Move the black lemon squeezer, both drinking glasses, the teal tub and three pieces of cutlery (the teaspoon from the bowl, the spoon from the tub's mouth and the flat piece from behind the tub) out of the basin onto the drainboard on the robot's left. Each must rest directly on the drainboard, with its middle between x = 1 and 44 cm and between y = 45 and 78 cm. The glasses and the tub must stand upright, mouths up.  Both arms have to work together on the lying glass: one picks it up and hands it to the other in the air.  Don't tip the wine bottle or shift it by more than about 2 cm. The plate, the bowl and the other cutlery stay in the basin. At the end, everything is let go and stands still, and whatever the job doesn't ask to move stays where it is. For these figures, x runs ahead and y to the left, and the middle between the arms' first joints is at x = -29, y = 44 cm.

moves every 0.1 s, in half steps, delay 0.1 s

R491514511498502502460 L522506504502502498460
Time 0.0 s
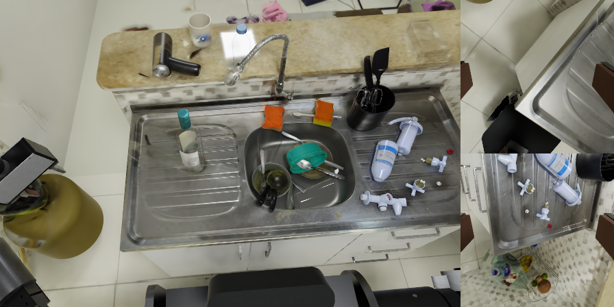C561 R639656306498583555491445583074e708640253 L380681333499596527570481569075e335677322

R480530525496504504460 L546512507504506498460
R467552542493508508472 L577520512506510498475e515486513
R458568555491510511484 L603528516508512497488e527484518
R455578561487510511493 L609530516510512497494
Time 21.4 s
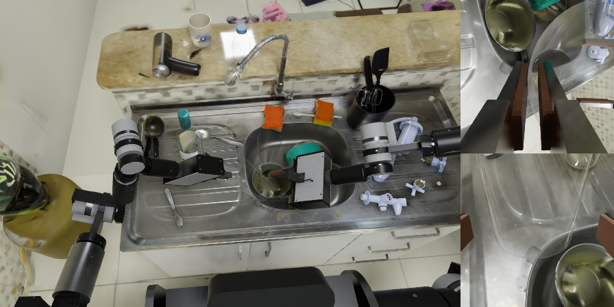C561 R523713343424564516517496598075e651624333 L492706348567570524573432491006e405729331

R573530548535508464500 L456504503508512507496
R568544551537508459463 L425508506513520511496
R568550555539508455463 L399512509519528517496
R564548555537510457485 L389510510521528520496
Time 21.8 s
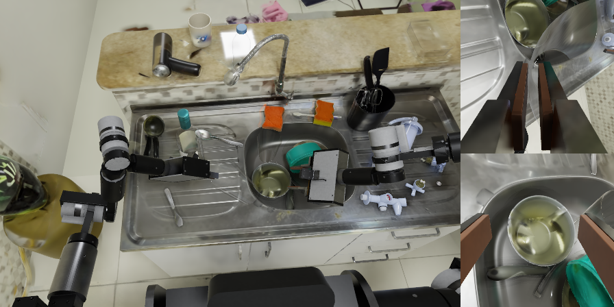C561 R539719353445575537518468593047e645609323 L479707348565573521576439476006e396728332

R562548553537508459500 L387510510521530520496
R562552551537508459500 L385510509518528521496
R562554551537508457500 L383510509516524523496e404476491
R552558556533506460500 L383512509514518527496e410466491
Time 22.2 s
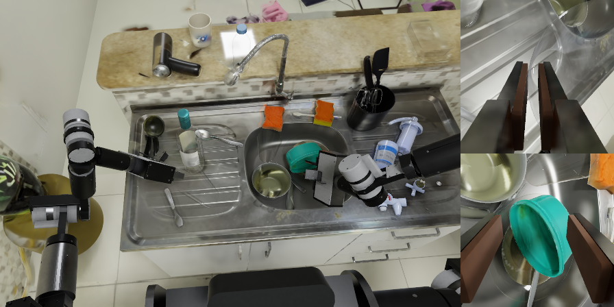C561 R554729366475573563508436577038e622606325 L454709350557580518576458451006e377725331

R543562563529506464500 L379512511510510533496
R530548548518504475500 L387510510505504535496
R518536531511502485500 L389510508503502536496
R511518517507502492500e498538530 L417506508502500528496
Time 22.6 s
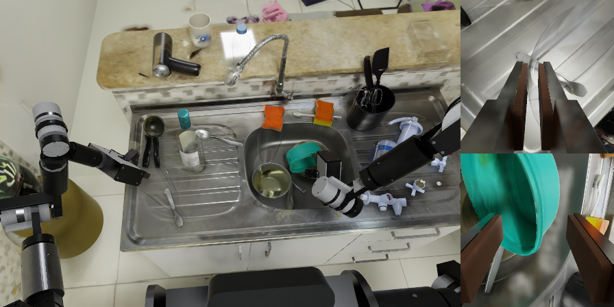C561 R562740378493563577495422563038e602616333 L428712352536591520580481443006e361717330

R504508500e522522524 L443504506502498520496e454464493
L472502502501500510496e466476493
L492498501
hold
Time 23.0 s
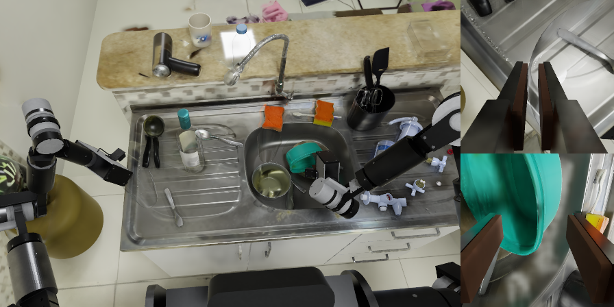C561 R563742379495562578493421562038e601621337 L418713353524595521582491443006e353711328

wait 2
R499504508510502503500 L504512498500502496496
R499508514520502503500 L506524498501504492496
R497516518526502504500 L504526500498504494496
R496520524534504505500e464614555 L502524500
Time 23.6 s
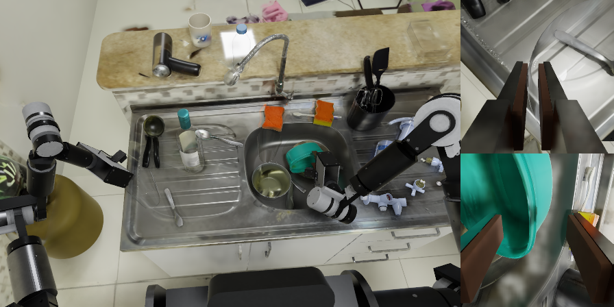C561 R563742382495552585496415552038e597627341 L419716353528594521580489441006e352714326

R496526528526502502500e494610556 L500514498e477496488
R498530530516502503500 L498504498e475486492
R500518528508502501500
R498514524e533528518
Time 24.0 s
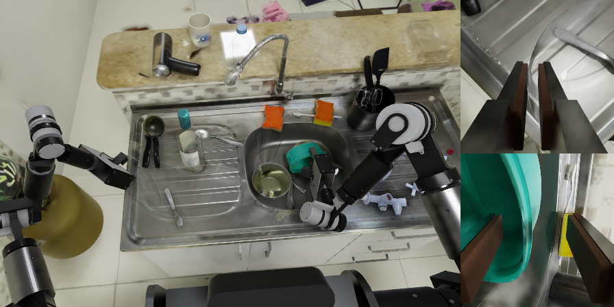C561 R563746389496536593499407536038e593645349 L419719352529594520580488441006e349715324

R501504516500500500462e535520515
R504504502500500502462
R500502500500500502486
hold
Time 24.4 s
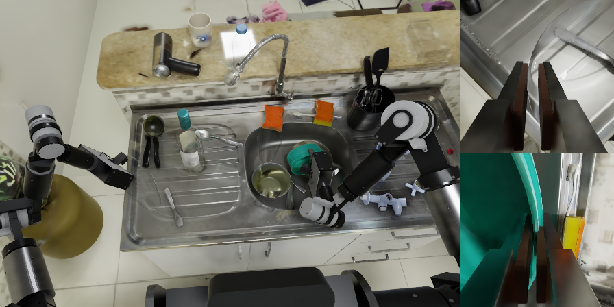C561 R563747391496536593499407536002e597648351 L419719352529594520580488441006e348715324

hold
hold
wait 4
R500480498 L500500500500500500525
R500458498 L500500500500500500525
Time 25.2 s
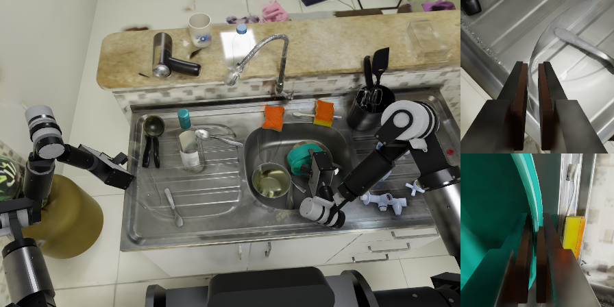C561 R563747391496536593499407536002e598646351 L419719352529594520580488441013e348714324

R496436500498504502499 L494478496500500500510
R492422499496508504499e544440479 L487456491
R478410494491518509499e546436473 L467440489e474448502
R467404487485526517499 L449430488e462442495
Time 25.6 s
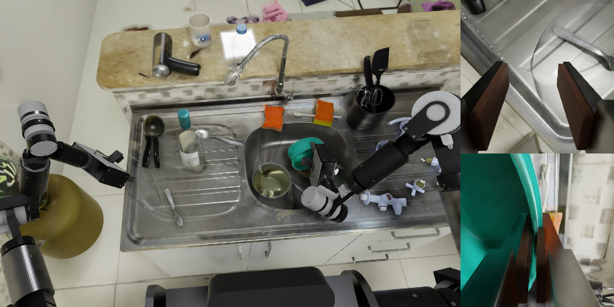C561 R561733390500540592503408540002e603635347 L416712351529594520580488441030e348710325

R448428474478536524499 L444450492
R433456463474546528499 L448474496
R423484456470548528499 L470490498
R421500452468548528499 L494496500
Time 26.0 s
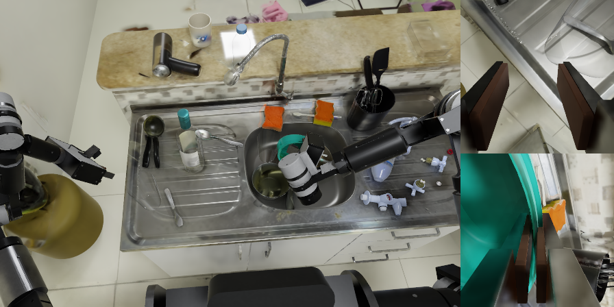C561 R549720384518557580532420550002e602628342 L406703349529594520580488441030e341703323

R421504452470546528499
R421506452472548530499
R421506452470548530499e451552512 Le488494493
R420506450468548528499e451554510 Le488492493
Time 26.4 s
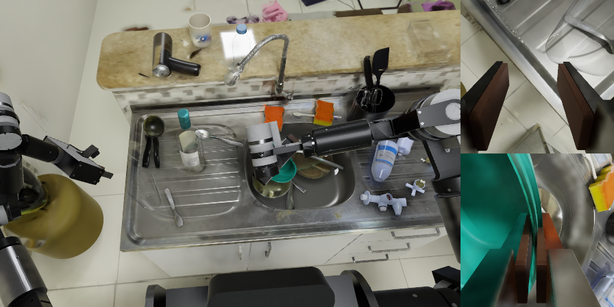C561 R533720373528579555567443547002e590636344 L405703349529594520580488441030e340703323

R421506452470548528499
R420506450470548528499
R420506450470548528499
R421504452470548528499
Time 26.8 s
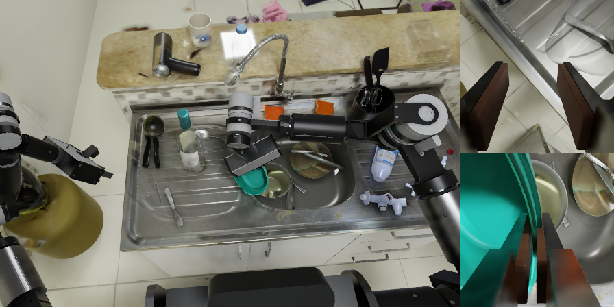C561 R515721363524594524591469528002e581646345 L405703349529594520580488441030e339702323

R421504452468548530498
R421504452470548528498
R423504452470548528498
R422504450468548528498
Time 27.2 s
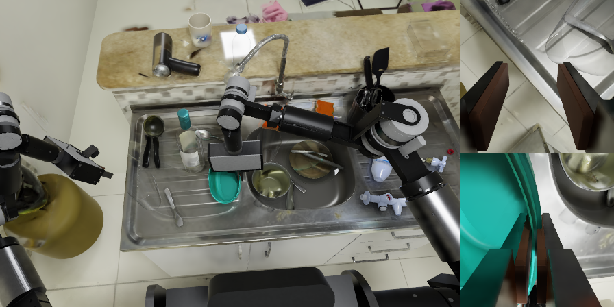C561 R498722352506600495600494495003e576655346 L405703349529594520580488441030e339702322

R425520456472544524498 Le488494493
R425536456474540524498 Le488492493
R454558470485520513498
R479576484
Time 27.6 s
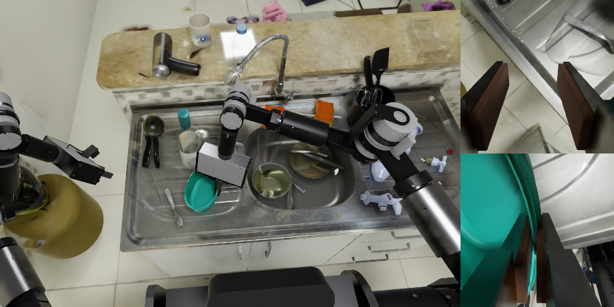C561 R482728343483596477593508465003e576667348 L405703349529594520580488441030e338701322

R491560491
R500538496
R500518500
R500504500
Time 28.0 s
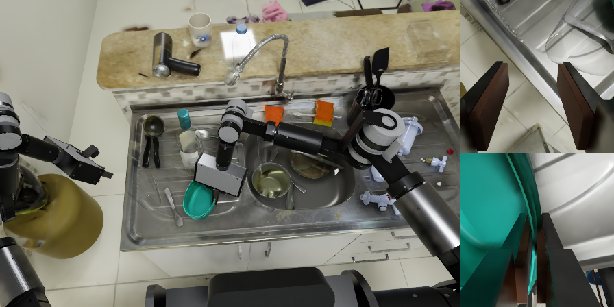C561 R480739341483596476593508464002e575673349 L405703349529594520580488441030e338701322

hold
hold
R500500500500500500532
R500500500500500500532
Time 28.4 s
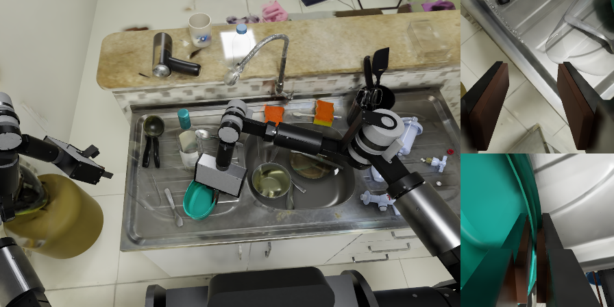C561 R480739341483596476593508464011e575673349 L405703349529594520580488441030e338701322

R500480500500500500514
R500460500
R520454522506498498500
R543454541510494499500
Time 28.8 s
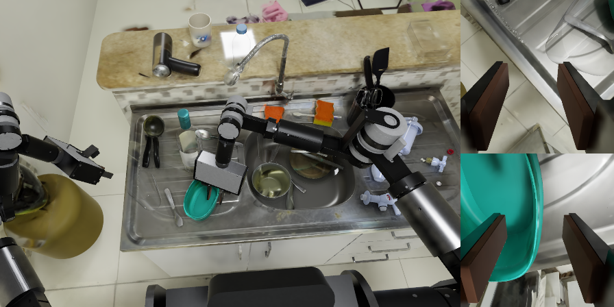C561 R481734342483596477593508465033e576671349 L405703349529594520580488441030e338701322

R563472563516490497500
R577492576518490497500
R582496580518490497500
R580498578520488498500
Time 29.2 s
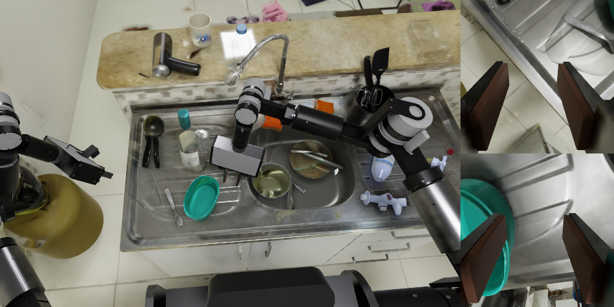C561 R495729356486598487596510473033e587664352 L405703349529594520580488441030e338701322

R580498578520488498500
R582496578518490495500
R582496580518490495500
R582498580520488498500
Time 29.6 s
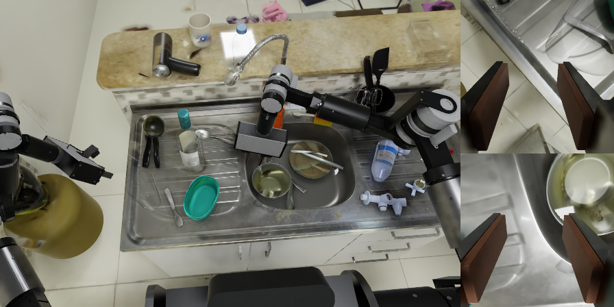C561 R513729373490599501598510484033e602660355 L405703349529594520580488441030e338701322

R582498578520488498500
R584496579518490497500
R573514574514490497500
R565530571512492497500e550500500
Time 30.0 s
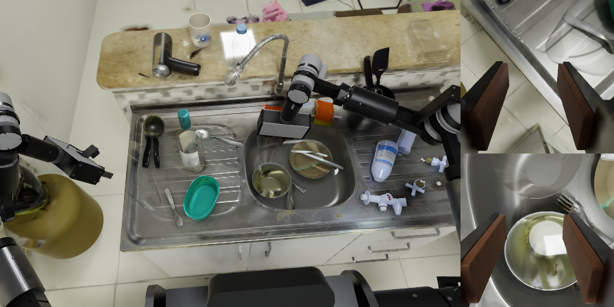C561 R530729390491598515599510495033e617658356 L405703349529594520580488441030e338701322

R546532552508496499500e532504500
R530530534504498498500
R511518515
R502504502
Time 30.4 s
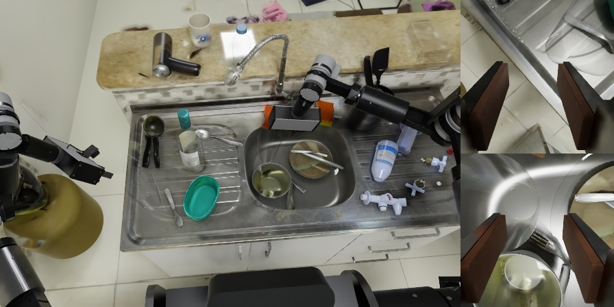C561 R538735400491598520600509498033e624660356 L405703349529594520580488441030e338701322

hold
hold
R500518502502500500500
R500536506
R499548508502500502500
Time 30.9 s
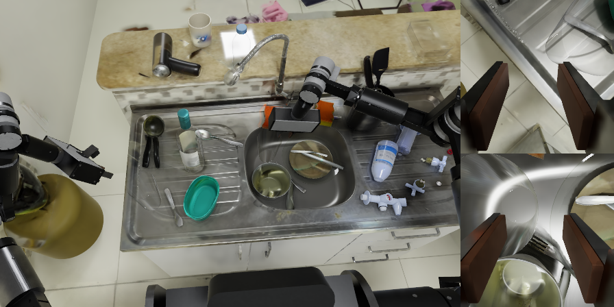C561 R538738401491597521600509499033e624661356 L405703349529594520580488441030e338701322

R497552508
R500544506
R498532506
R498516504500500500467
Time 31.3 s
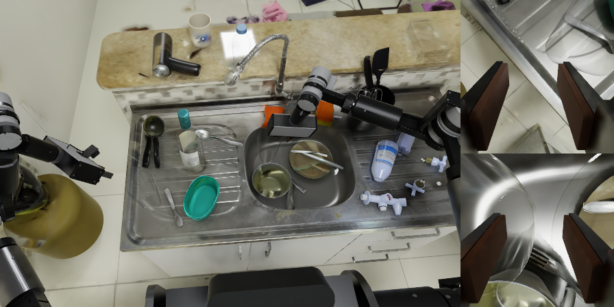C561 R538747403490597522599510499033e624667357 L405703349529594520580488441030e338701322

R500504500500500500467
R500500500500500500489
hold
hold
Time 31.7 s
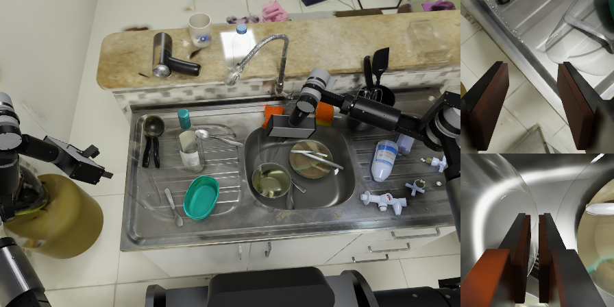C561 R538749403490597522599510499004e623667357 L405703349529594520580488441030e338701322

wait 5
R500478500
R500456500
R498432498
R498416496
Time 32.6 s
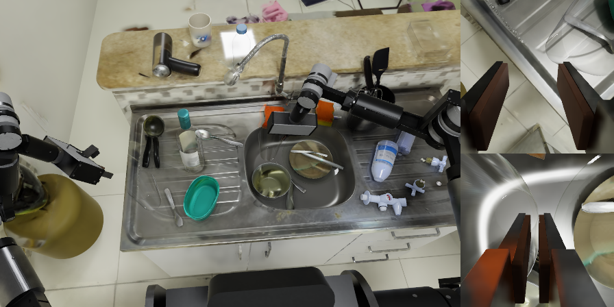C561 R538742403491597521599510499004e623664357 L405703349529594520580488441030e338701322

R491396491500496502497
R487380485500494502497
R454398470502494500497
R423420458502492500497
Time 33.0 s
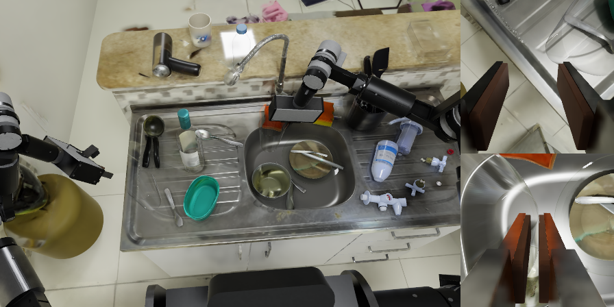C561 R535720399490597521599510501004e620653354 L405703349529594520580488441030e338701322

R401448451500492500497
R390470448500494502497
R390484446500492502497e405480479
R390490446500492500497e402482475
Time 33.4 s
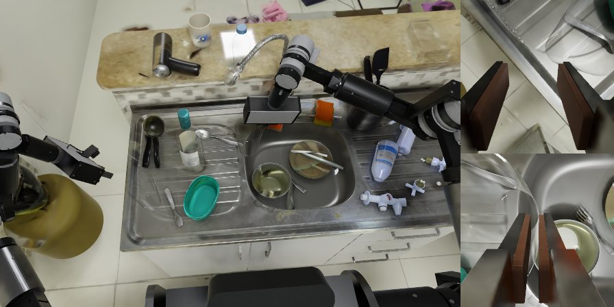C561 R514710389488597520599511507004e604647352 L405703349529594520580488441030e338701322

R423532462
R457572479
R483562491
R496540496
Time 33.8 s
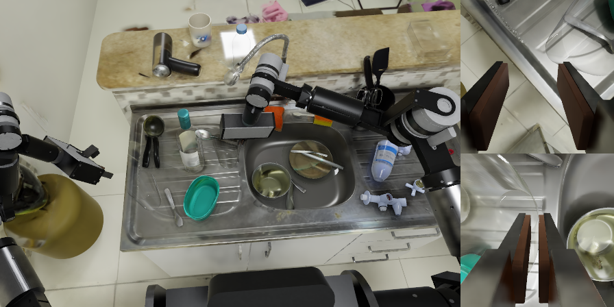C561 R500718382488597520599511509004e591649350 L405703349529594520580488441030e338701322

R500518500
hold
hold
hold
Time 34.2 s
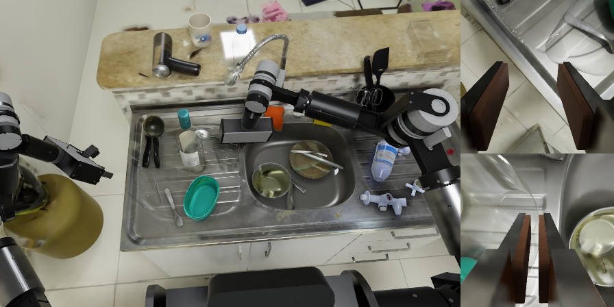C561 R499722382488597520599511509004e591651350 L405703349529594520580488441030e338701322

R500500500500500500527
R500500500500500500527
R502478496500500500510
R505458490
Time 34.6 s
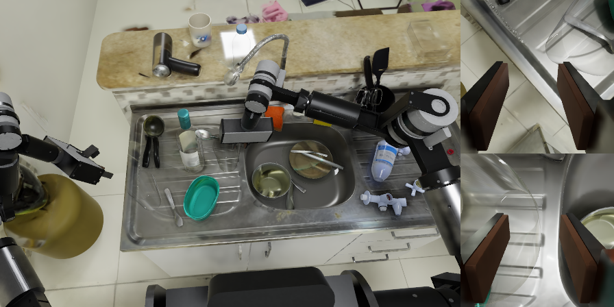C561 R500721382488597520599511509030e592651350 L405703349529594520580488441030e338701322

R524458498500486500500
R546466507500474498500
R569496521500464496500
R582526532498452496500
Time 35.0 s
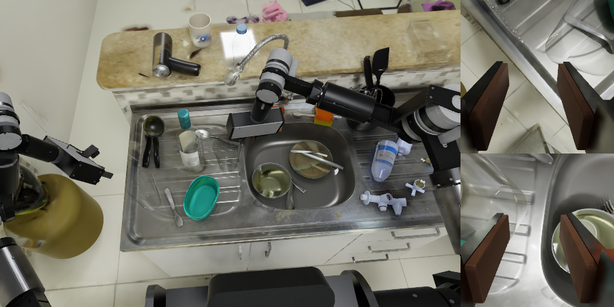C561 R507714382486597518597509524030e599648351 L405703349529594520580488441030e338701322

R586536536498450496500
R586536536498450496500
R586536534498450496492
R588538535498450496492
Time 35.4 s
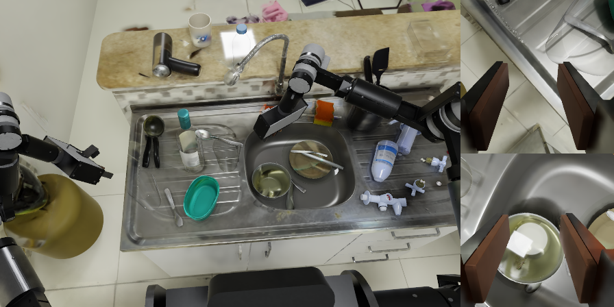C561 R525721390484598511580507560027e616654355 L405703349529594520580488441030e338701322

R586536534498450496500
R586536536498452496500
R586540534498452494500
R582546532498450494500
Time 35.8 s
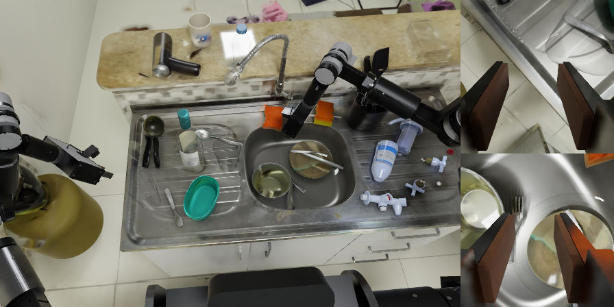C561 R544729397484599504550505586023e629661356 L405703349529594520580488441030e338701322

R568562527498452496500
R558578522498454496500
R543588515498458496500
R529596510498462496500
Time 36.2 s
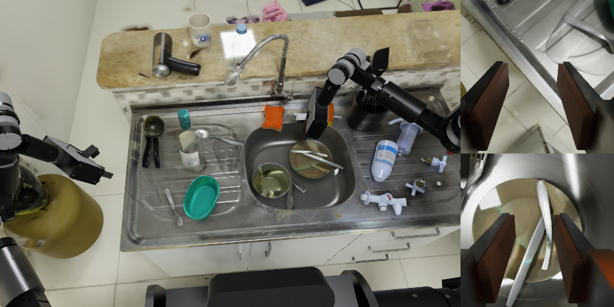C561 R558744403488599498515504599023e635669356 L405703349529594520580488441030e338701322

R520574505498472498500e494528504
R512550501498482498500e494516502
R508526503498492498500
R500506500
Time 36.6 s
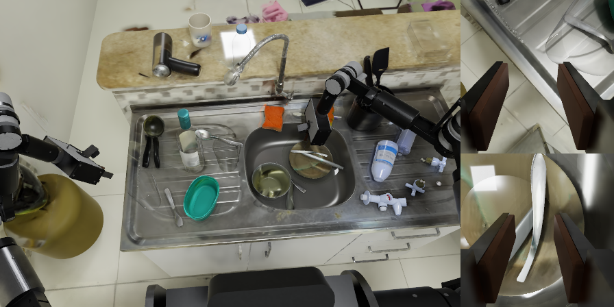C561 R562757405490599495496505600023e635676357 L405703349529594520580488441030e338701322

hold
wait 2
R498520498
R498540498
R498552496
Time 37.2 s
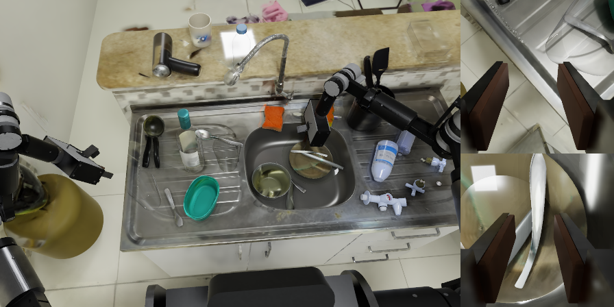C561 R562761405490599494496505600023e634678357 L405703349529594520580488441030e338701322

R496558496
R496546496
R496532496
R498520498
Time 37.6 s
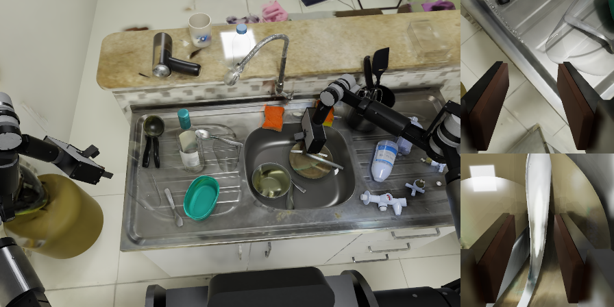C561 R561771404490599494496505600023e634683357 L405703349529594520580488441030e338701322

R500510498
hold
hold
hold
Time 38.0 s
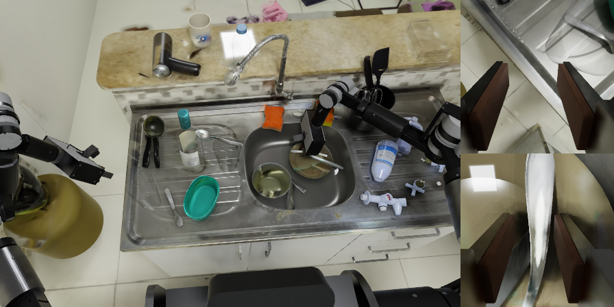C561 R561773404490599494496506600023e633684357 L405703349529594520580488441030e338701322

hold
R500500500500500500477
R500500500500500500477
R500500500500500500485
R500500500500500500485
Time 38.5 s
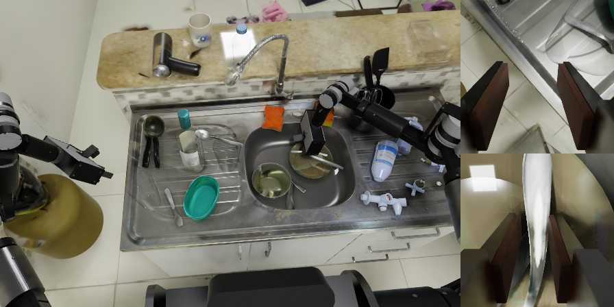C561 R561773404490599494496506600016e634684357 L405703349529594520580488441030e338701322

R500500500500500500485
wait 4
R500478496
R501458490
R501434486500510500490
R501416482500520500490
R499402480502532500490
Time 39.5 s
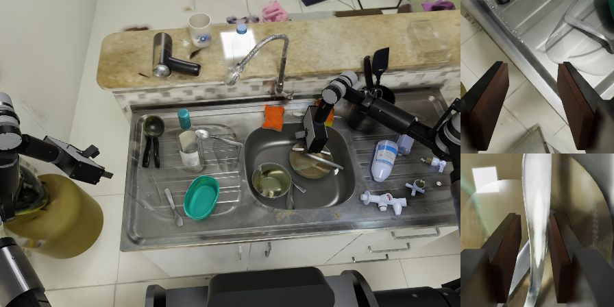C561 R561762401490599494502506600015e636678356 L405703349529594520580488441030e338701322

R500392476502542500490
R488402467502550498490
R475414462502556498490
R453442454502560498490
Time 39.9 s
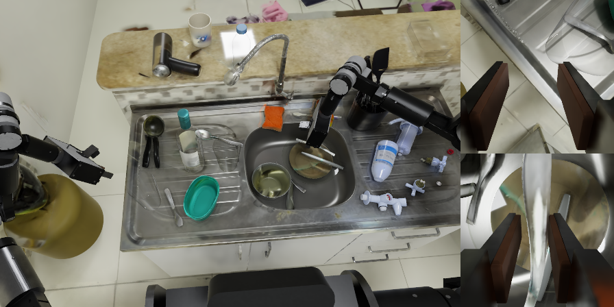C561 R559741394490599499537505593015e639665355 L405703349529594520580488441030e338701322

R436468447502562498490
R428486442500560498490
R422496442500560498490e436462501
R422498442502558498490e428462499
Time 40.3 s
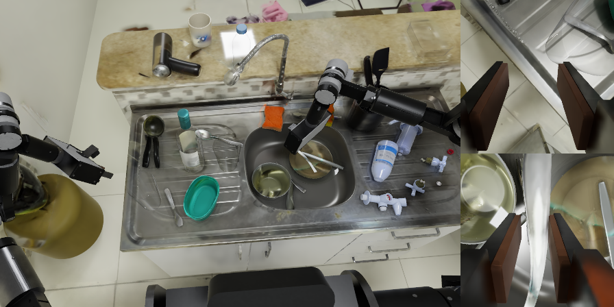C561 R545734382492600504577504564015e631657355 L405703349529594520580488441030e338701322

R424498444502558498490
R422500444500558498490
R420500442500558498490
R420500442502560498490
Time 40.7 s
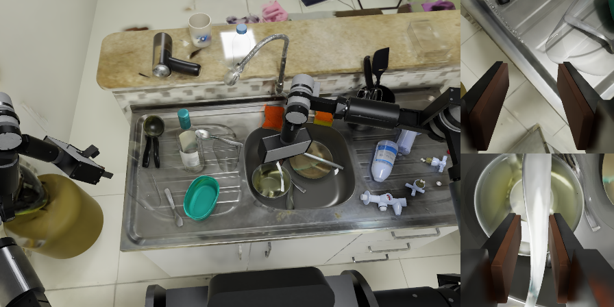C561 R528734370496600507598502522015e613651354 L405703349529594520580488441030e338701322

R420500440502560496490
R422500440500558498490
R422502442500558498490
R422508442500556498490
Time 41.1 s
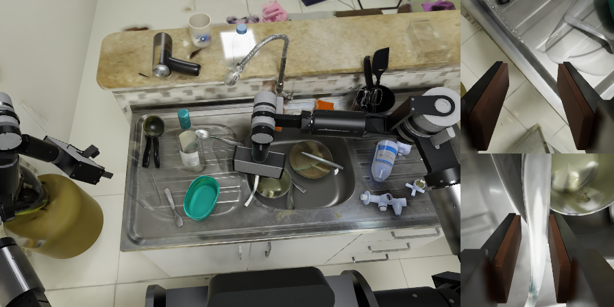C561 R511734357502600508596501474015e593649350 L405703349529594520580488441030e338701322

R418516440502554498490
R445546458502530498490
R466576473500508500490
R485562487
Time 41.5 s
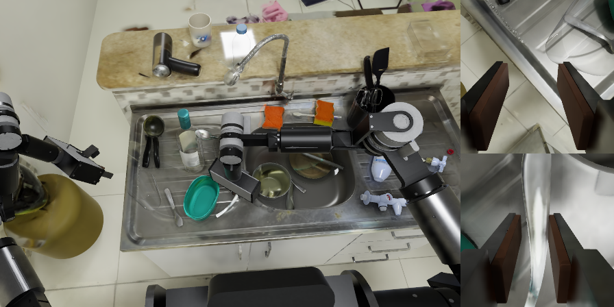C561 R497742347505600508584500446015e576652345 L405703349529594520580488441030e338701322

R498538496
R500518500
R500504500e502516504
Re502512504
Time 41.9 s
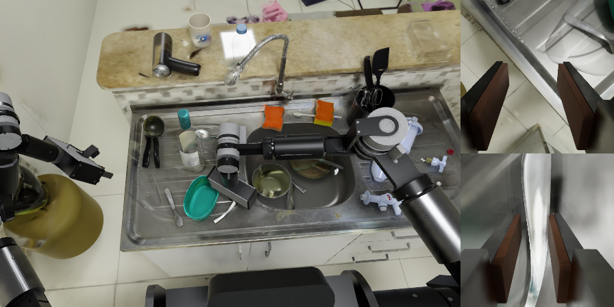C561 R496749346505600508584500445015e573657345 L405703349529594520580488441030e338701322

hold
hold
hold
hold
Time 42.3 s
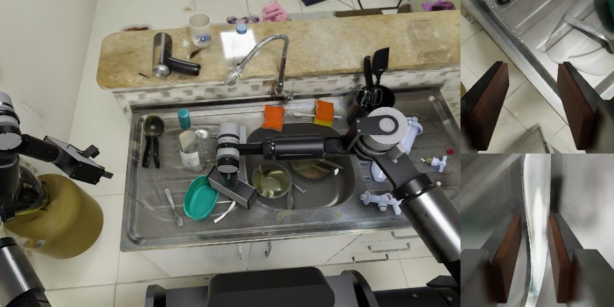C561 R495749346505600508584500445015e573658345 L405703349529594520580488441030e338701322

hold
R500500500500500500514
R500500500500500500512
R500480498
R498462496
